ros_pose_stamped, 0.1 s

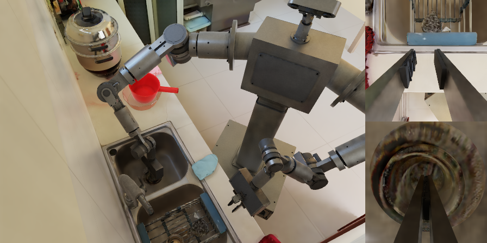R 494 -444 -203, 17 4 -98, -42 -90 -11, 0. L 552 28 101, 34 -25 -91, -57 -82 1, 24. Base. Camera 993 29 1228, -52 -29 -80, -48 88 0
right_pose: {position: {x: 0.4938, y: -0.4436, z: -0.2028}, orientation: {x: -0.972, y: 0.219, z: -0.077, w: 0.040}}
right_gripper: {position: 0.0000}
left_pose: {position: {x: 0.5523, y: 0.0276, z: 0.1005}, orientation: {x: 0.931, y: -0.293, z: 0.206, w: 0.068}}
left_gripper: {position: 0.0240}
base: {forward: 0.0000, left: 0.0000, turn_left: 0.000}

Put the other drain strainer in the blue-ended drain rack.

right_pose: {position: {x: 0.4946, y: -0.4436, z: -0.2047}, orientation: {x: -0.972, y: 0.220, z: -0.077, w: 0.041}}
left_pose: {position: {x: 0.5523, y: 0.0275, z: 0.1006}, orientation: {x: 0.931, y: -0.293, z: 0.206, w: 0.068}}
left_gripper: {position: 0.0239}
